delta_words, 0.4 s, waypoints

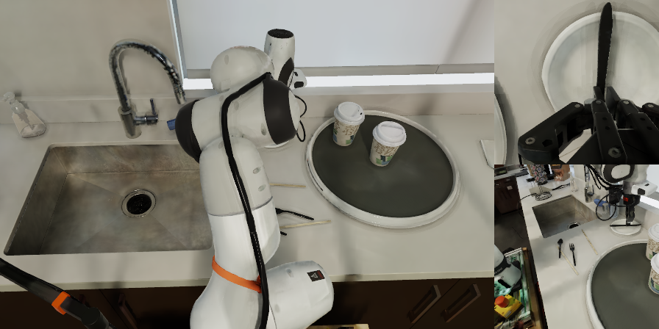R 88 879 930, 0 100 1, -84 -1 54, 11. Camera 913, 0 76 65, 100 0 0

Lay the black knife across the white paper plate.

R left 1 up 6 tipnear 1 cw 1 close 11
